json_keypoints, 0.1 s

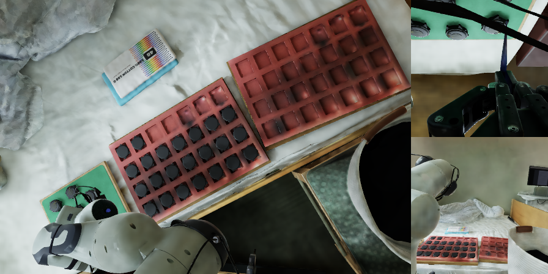R 651 -199 156, 68 39 -62, -50 87 0, 7. Camera -6 -457 1137, 20 -8 -98, -98 -2 -20
{"arm": {"points": [569.9, -246.0, 230.2, 658.3, -210.6, 155.8, 644.6, -186.9, 155.9]}}

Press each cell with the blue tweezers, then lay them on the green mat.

{"arm": {"points": [560.5, -243.8, 238.9, 645.0, -208.2, 160.8, 635.3, -190.7, 160.9]}}
